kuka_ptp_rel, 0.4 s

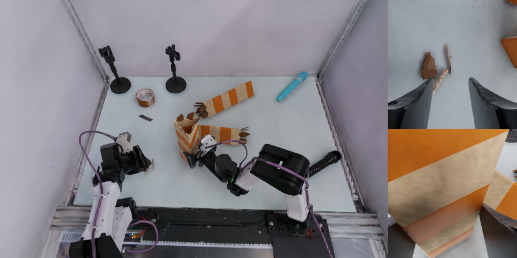R joints 62 112 35 76 17 1, 271 80 100, 73 69 -2, 69 -73 0, 73. L joints 13 42 19 -25 22 -10, 213 278 70, 70 -25 -67, 6 -91 40, 43. Camera -184 21 963, 53 6 -85, 4 -100 -4

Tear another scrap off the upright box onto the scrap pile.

R: GRIP(66.9)
L: PTP_REL {A1 -21.66, A2 5.71, A3 26.46, A4 -20.72, A5 -17.05, A6 -26.60}
L: GRIP(44.0)
